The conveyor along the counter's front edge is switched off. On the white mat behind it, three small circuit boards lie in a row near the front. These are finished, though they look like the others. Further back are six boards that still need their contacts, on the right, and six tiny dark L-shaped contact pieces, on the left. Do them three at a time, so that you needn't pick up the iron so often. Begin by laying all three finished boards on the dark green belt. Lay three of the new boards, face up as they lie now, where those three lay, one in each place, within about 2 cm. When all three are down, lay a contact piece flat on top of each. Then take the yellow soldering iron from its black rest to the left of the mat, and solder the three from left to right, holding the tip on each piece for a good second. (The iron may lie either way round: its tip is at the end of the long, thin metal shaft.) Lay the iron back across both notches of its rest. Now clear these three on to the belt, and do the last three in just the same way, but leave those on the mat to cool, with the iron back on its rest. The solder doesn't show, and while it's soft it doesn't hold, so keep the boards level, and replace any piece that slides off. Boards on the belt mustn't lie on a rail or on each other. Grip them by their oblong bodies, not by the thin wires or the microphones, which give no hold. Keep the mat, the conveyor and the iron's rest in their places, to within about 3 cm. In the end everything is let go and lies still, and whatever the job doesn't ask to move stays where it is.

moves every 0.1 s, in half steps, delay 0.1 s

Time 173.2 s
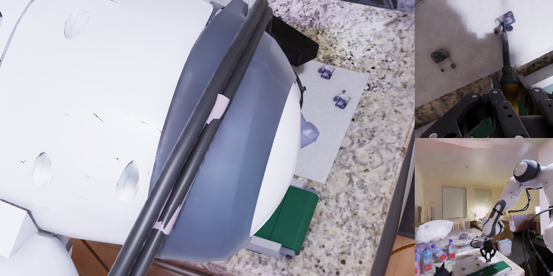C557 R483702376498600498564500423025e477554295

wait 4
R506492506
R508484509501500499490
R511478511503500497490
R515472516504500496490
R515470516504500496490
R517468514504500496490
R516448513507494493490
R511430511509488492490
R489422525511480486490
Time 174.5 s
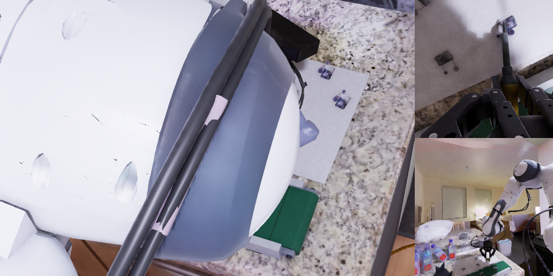C557 R484700378499600500564501423025e476553295

R463422537514472483490
R448432538514470483490
R436448544517470483490
R433462546517472483490
R433472549517472483490
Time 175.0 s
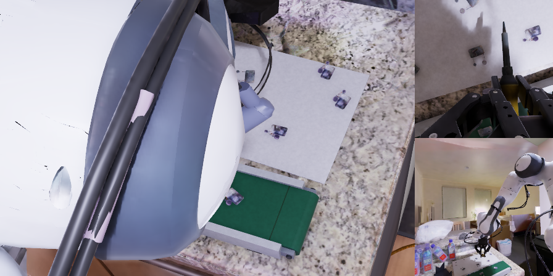C557 R474692387507599510577501436025e470551294

R456478535513480487490
R457480539514480489490
R456482549517480489490
R447484561518476487490
R460486551514484492490
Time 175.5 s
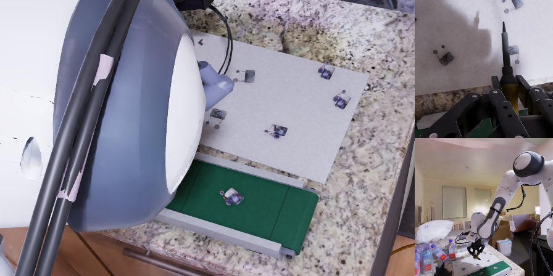C557 R462691394512597520586500449025e466551296

R455486556514482492490
R453486563517480492490
R443486573520476492490
R459488561516482493490
R456488563517482494490
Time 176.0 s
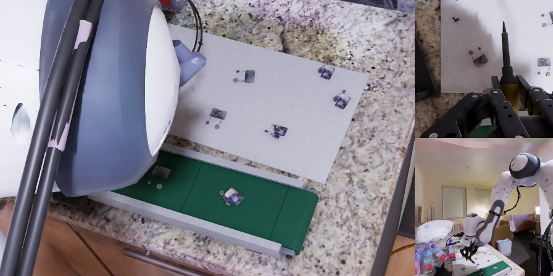C557 R451690401512595529592500461025e463553300

R453486569518480493490
R443484576521476493490
R456484563517484494490
R453484566518482496490
R450484572520480497490
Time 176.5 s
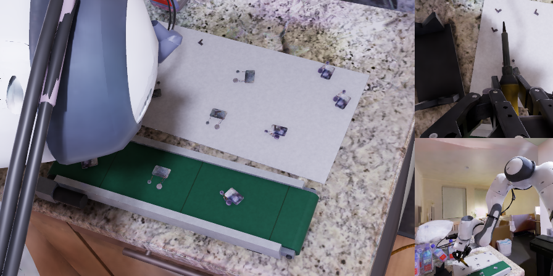C557 R439691410511591540597500475025e459557306

R442482580523476497490
R457484568517484497490
R452484571517486497490
R447482575516486499490
R439480580518486499490
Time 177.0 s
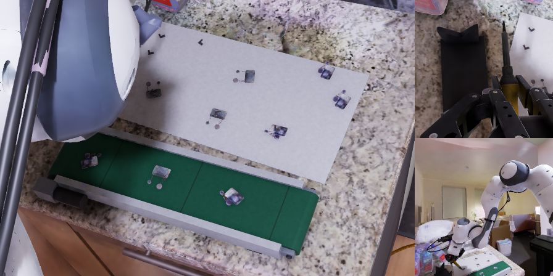C557 R428691418506587549599499488025e456561311

R437498582514490500490
R443512579511496500490
R459516566507500501490
R481524555506502500490
R500526545507504499490
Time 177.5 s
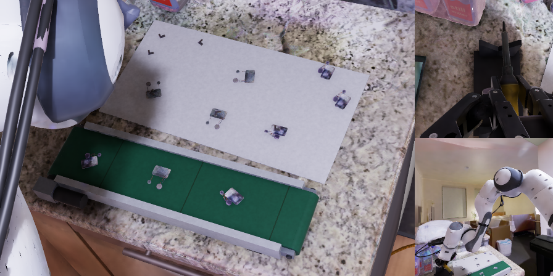C557 R417695425502585552600501494025e452567317

R510522538506504497490
R510508535506504497490
R508502534507504499490
R507496533507504499490
R508494531507504499490
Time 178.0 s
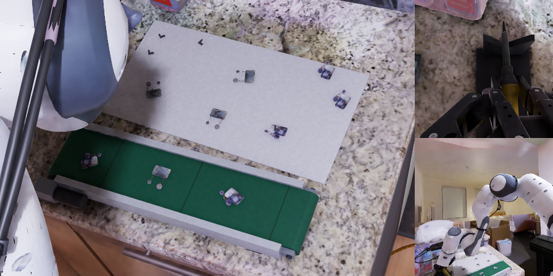C557 R416702427503585552600500494025e451572321

R508490528507502499490
R508486528507502499490
R508484528506502500490
R508484528506504500490
R507486527506504500490
